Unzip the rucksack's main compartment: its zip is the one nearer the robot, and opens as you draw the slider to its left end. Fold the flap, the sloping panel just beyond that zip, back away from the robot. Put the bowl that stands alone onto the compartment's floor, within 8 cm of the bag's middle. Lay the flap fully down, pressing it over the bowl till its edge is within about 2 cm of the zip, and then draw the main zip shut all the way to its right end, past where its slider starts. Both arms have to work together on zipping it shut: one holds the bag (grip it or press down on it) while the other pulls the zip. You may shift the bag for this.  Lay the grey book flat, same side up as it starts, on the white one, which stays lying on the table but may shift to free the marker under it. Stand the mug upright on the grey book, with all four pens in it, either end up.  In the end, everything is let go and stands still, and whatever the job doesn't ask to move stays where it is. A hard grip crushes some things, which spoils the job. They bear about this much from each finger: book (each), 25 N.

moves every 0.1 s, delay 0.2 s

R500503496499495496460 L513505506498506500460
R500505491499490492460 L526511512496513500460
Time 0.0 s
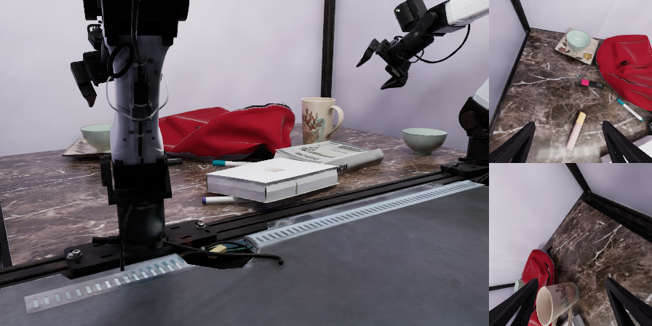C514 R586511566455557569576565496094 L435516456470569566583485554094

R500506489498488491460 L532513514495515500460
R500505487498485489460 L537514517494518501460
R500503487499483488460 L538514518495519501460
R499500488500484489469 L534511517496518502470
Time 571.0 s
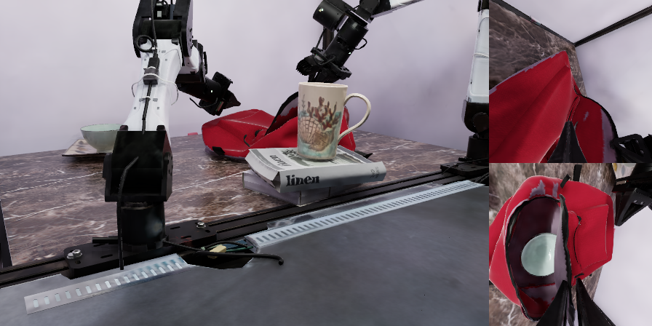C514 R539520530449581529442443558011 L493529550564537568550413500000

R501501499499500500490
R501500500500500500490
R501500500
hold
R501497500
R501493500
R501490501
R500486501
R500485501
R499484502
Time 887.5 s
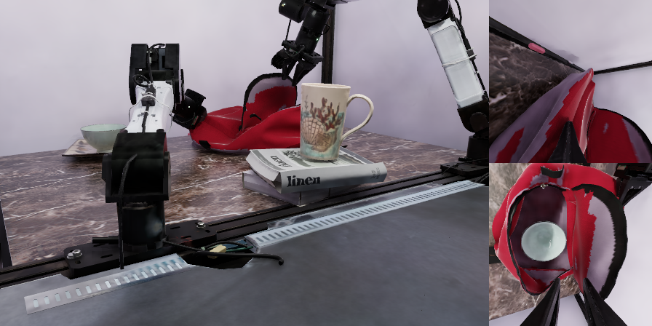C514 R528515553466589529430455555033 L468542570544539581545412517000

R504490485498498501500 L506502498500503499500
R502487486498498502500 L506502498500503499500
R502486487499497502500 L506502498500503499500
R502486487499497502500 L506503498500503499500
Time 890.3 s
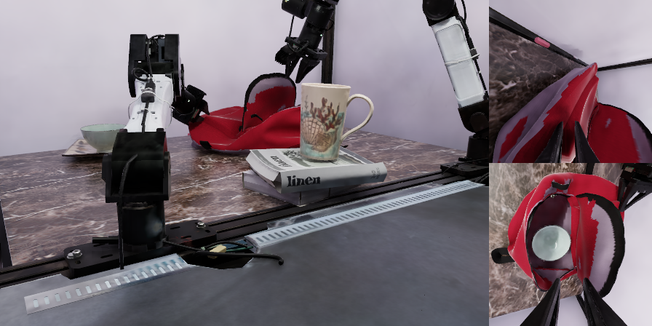C514 R530513549465590527429456555033 L468541566543548577551417523018

R499501501 L502417508522503502500
L501416508522503502500
L502418508521503501500
L502420509521503501500
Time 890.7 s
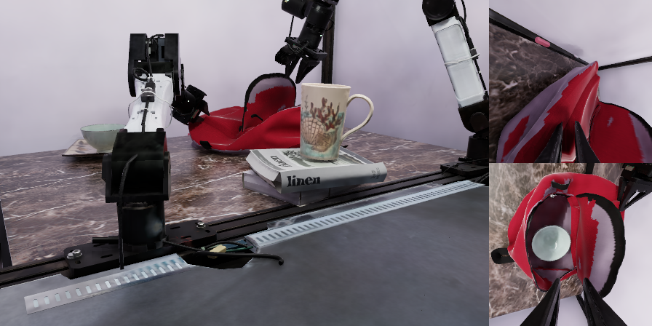C514 R530513549465590527429456555033 L468541565543549576553418523018

L503422510521503501500
L505421501526505505500
L506425492530508510500
L506445481531510515500
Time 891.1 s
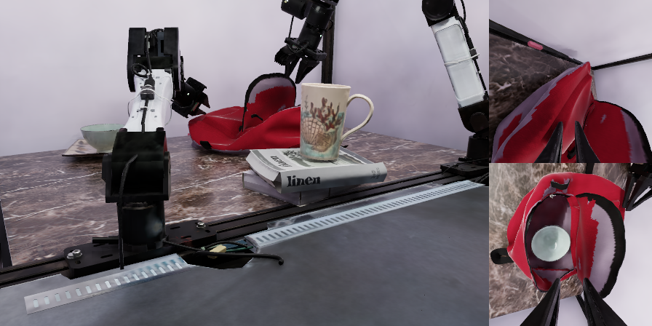C514 R530513549465590527429456555033 L469531565544544578554417516018

L506463478532512518500
L505482478530513521500
L504492478528513522500
L502491478528513522500
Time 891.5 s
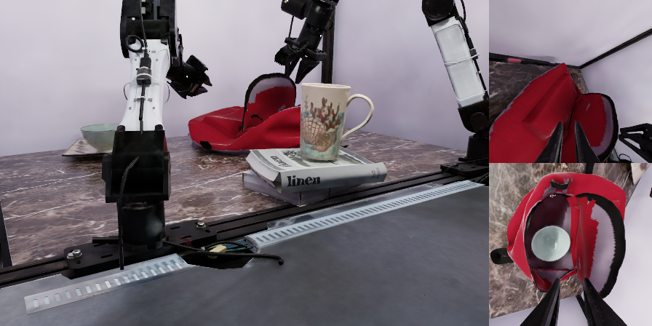C514 R530513549465590527429456555033 L472519556548534581565424493018

L501485477528513523500
L502481479529513523512
L504480481529512523512
L510487484529512523507
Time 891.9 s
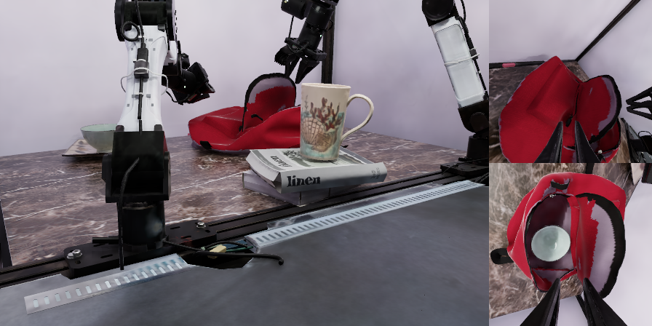C514 R530513549465590527429456555033 L474521547553531579576441472022

L514494486527512523500
L520501488526513523500
L524504489525513523500
L528504489521513519500
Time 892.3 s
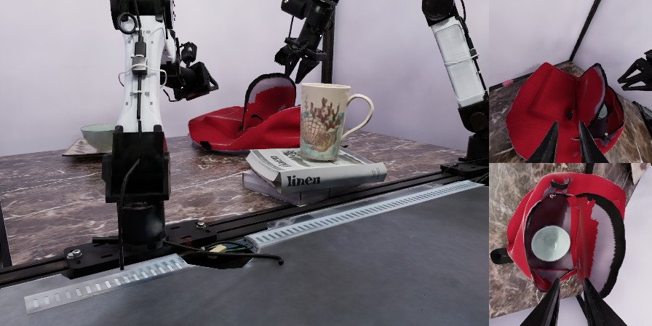C514 R530513549465590527429456555033 L476519541557526578581465453029

L529503490517512515500
L525500492514509511500
L516498495511506507500
L514499496510505505500
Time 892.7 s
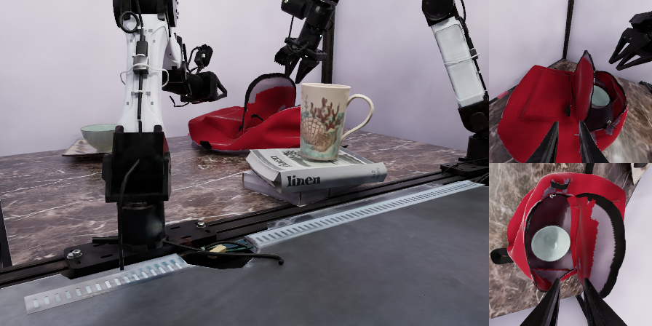C514 R530513549465590527429456555033 L483522537562526574579485440029

L512499497509504504500
L513501496508504504500
L515501496507504504500
L515500496507504503500
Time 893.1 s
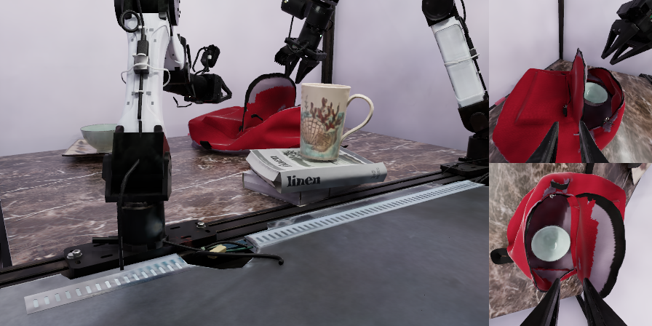C514 R530513549465590527429456555033 L486523535563526573577492436029

L514499496507504503500
L511500497507503502500
L509500499506502501500
L507499500505502500500
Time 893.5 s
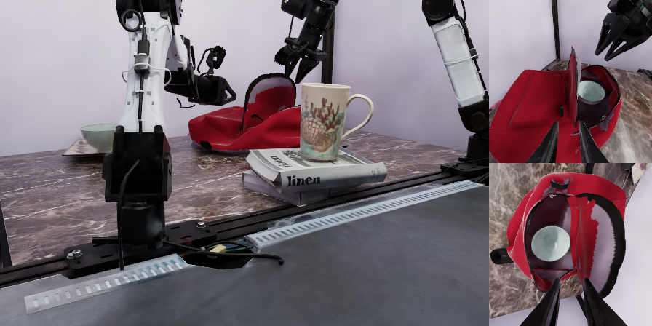C514 R530513549465590527429456555033 L488523534564527572575496434029

L506498501505501500500
L506498501505501500500
L506498501505501500500
L505498501504501500500
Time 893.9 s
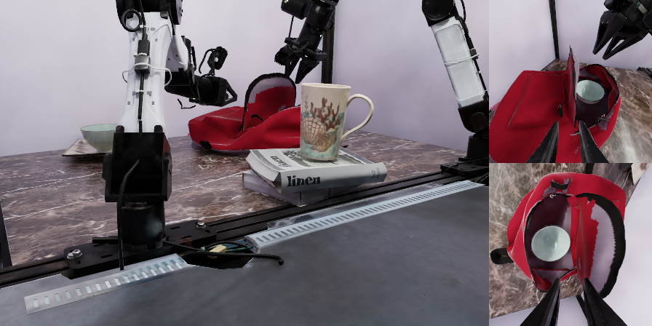C514 R530513549465590527429456555033 L488523534565526572575497434029

L503499501503500500500
hold
L500502501
L499503501
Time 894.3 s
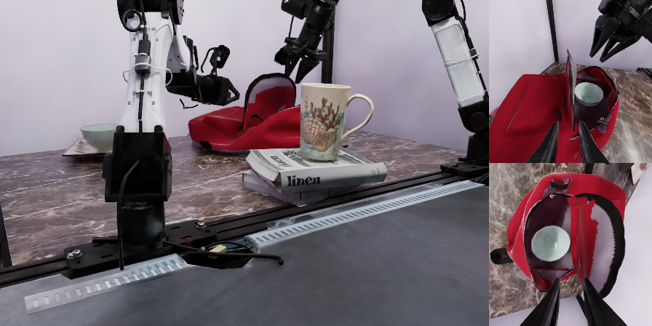C514 R530513549465590527429456555033 L490522534565523572574500433029

L499503501
L499504501
L499504501
L499504501
